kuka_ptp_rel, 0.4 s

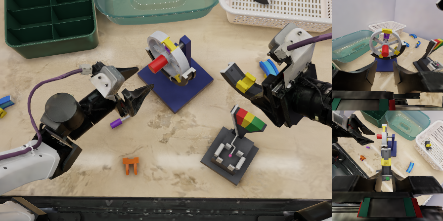R joints 20 56 70 -51 -22 -15, 230 -161 287, 56 60 -57, 72 -69 -2, 30. L joints -30 83 21 62 17 0, 316 64 158, 68 -73 -1, -73 -68 1, 50. Camera -2 -2 848, 33 1 -94, 1 -100 -1

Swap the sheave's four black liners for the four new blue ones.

R: PTP_REL {A1 -3.98, A2 9.25, A3 6.62, A4 1.35, A5 -0.68, A6 -1.08}
R: GRIP(16.0)
L: GRIP(50.2)
